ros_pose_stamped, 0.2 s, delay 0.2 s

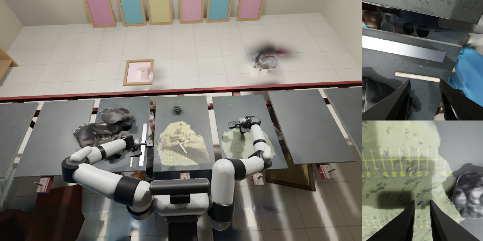R 491 -428 14, 0 0 -100, 100 -1 0, 20. L 322 265 102, 0 0 -100, -98 -19 0, 39. Camera -131 -14 1196, 53 1 -85, -3 -100 -2
right_pose: {position: {x: 0.4913, y: -0.4279, z: 0.0140}, orientation: {x: 0.711, y: 0.704, z: 0.000, w: 0.001}}
right_gripper: {position: 0.0201}
left_pose: {position: {x: 0.3219, y: 0.2650, z: 0.1019}, orientation: {x: 0.771, y: -0.637, z: 0.000, w: 0.002}}
left_gripper: {position: 0.0385}

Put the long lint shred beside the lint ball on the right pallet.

right_pose: {position: {x: 0.4923, y: -0.4266, z: 0.0149}, orientation: {x: 0.708, y: 0.706, z: 0.002, w: -0.001}}
right_gripper: {position: 0.0210}
left_pose: {position: {x: 0.3219, y: 0.2651, z: 0.1020}, orientation: {x: 0.771, y: -0.636, z: 0.000, w: 0.002}}
left_gripper: {position: 0.0395}
